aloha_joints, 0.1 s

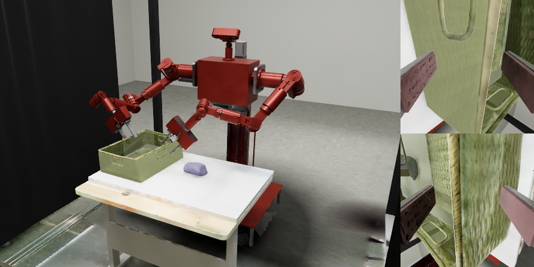R joints 132 -48 -87 -66 78 118 5, 376 -413 103, 4 68 -73, -4 -73 -68, 66. L joints -131 -115 151 -65 -45 66 -63, 386 -167 104, -4 -68 -73, -4 -73 68, 66. Camera 1910 840 843, -83 -44 -34, -47 88 0
[-2.295, -2.001, 2.643, -1.137, -0.789, 1.144, -1.103, 0.70, 2.300, -0.846, -1.516, -1.149, 1.357, 2.060, 0.093, 0.70]

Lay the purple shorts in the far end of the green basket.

[-2.313, -1.997, 2.641, -1.161, -0.793, 1.169, -1.123, 0.70, 2.325, -0.836, -1.510, -1.156, 1.366, 2.092, 0.114, 0.71]
